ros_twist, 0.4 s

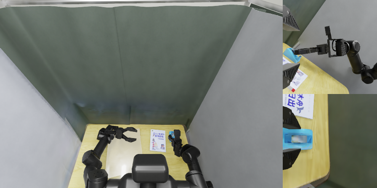R 456 -260 55, 71 -4 -70, -5 -100 1, 43. L 406 80 177, -11 -99 -6, -60 11 -79, 70. Camera -64 20 1174, 69 2 -72, 1 -100 -1

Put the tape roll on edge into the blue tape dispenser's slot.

right_twist: {linear: {x: -0.021, y: 0.001, z: 0.092}, angular: {x: 0.02, y: -0.02, z: -0.01}}
right_gripper: {position: 0.085}
left_twist: {linear: {x: 0.000, y: 0.000, z: 0.000}, angular: {x: 0.00, y: 0.00, z: 0.00}}
left_gripper: {position: 0.070}
